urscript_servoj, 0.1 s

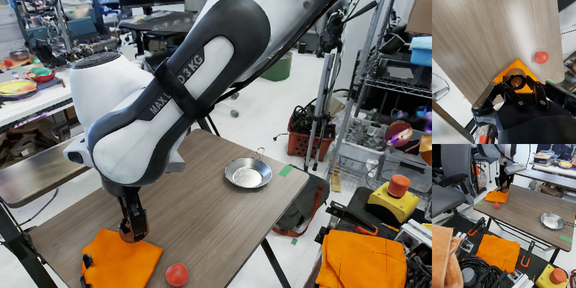R joints 6 47 13 -92 -14 139 -44, 654 209 90, 0 1 -100, -94 35 1, 59. Camera 271 405 562, 53 -63 -56, -77 -64 0
servoj([0.1112, 0.8260, 0.2232, -1.6121, -0.2503, 2.4231, -0.7614])
rq_move(84)

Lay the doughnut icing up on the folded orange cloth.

servoj([0.1865, 0.9267, 0.1988, -1.4589, -0.2465, 2.3690, -0.6711])
rq_move(201)
